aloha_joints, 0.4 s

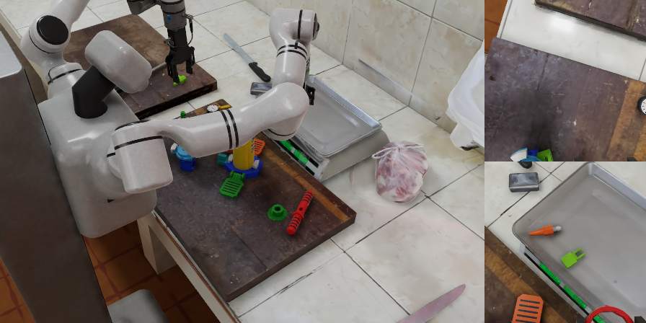R joints 79 78 -109 -62 -102 -85 182, 492 -60 243, 32 30 -90, 69 -72 1, 50. L joints -75 -52 117 91 73 105 14, 310 199 261, 3 -3 -100, 95 31 2, 48. Camera -221 -833 1010, 42 60 -68, 82 -58 0
[-1.317, -0.908, 2.050, 1.581, 1.269, 1.829, 0.246, 0.78, 1.374, 1.365, -1.911, -1.086, -1.784, -1.485, 3.178, 0.80]

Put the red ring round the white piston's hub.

[-1.317, -0.908, 2.050, 1.581, 1.269, 1.829, 0.246, 0.78, 1.360, 1.335, -1.814, -1.264, -1.710, -1.619, 3.128, 0.58]
